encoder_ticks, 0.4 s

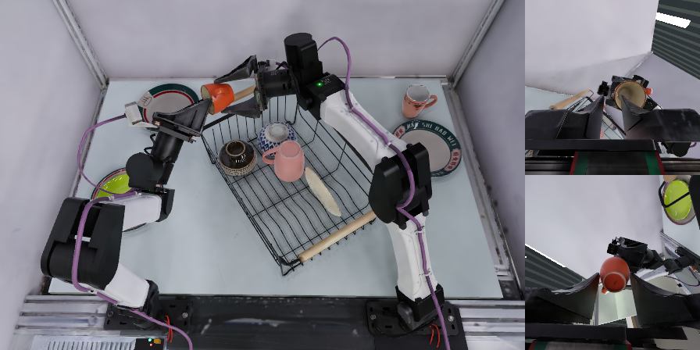R joints 31 126 120 -13 -59 104, 394 119 329, -1 99 -17, -50 -15 -85, 60. L joints -10 88 31 85 13 -62, 388 168 308, 81 -36 47, -58 -35 73, 33. Camera -176 13 958, 51 3 -86, 2 -100 -2
2399,3484,3411,1902,1382,3229,60,1930,3052,2405,3010,2195,1345,33

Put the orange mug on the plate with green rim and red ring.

2399,3484,3411,1901,1382,3229,19,1927,3057,2430,3010,2189,1353,30
